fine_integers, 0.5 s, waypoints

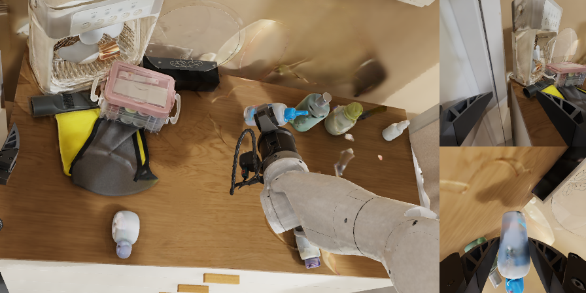R 582 -191 75, 89 -5 -46, 37 68 63, 44. L 463 330 99, 93 -21 -29, -23 -97 -3, 90. Camera 131 207 873, 39 -31 -87, 1 -94 34
58236,-19114,7542,8541,18998,4561,4437,46286,32961,9872,24178,-3061,17960,8980

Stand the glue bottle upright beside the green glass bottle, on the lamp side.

61969,-21652,6985,2316,20548,1251,0,46286,32961,9873,24178,-3061,17960,8980
